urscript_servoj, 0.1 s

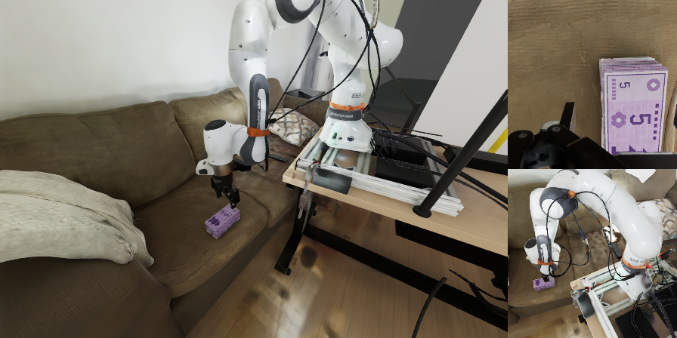R joints 51 57 1 -116 -12 172 -16, 306 424 253, 0 -2 -100, -98 18 0, 88. Camera -76 812 779, 44 -70 -56, -85 -53 0
servoj([0.8964, 0.9878, 0.0178, -2.0243, -0.2058, 3.0007, -0.2751])
rq_move(1)

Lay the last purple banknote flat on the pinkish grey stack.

servoj([0.7811, 0.8566, -0.0099, -2.3205, -0.2012, 3.1860, -0.2691])
rq_move(0)
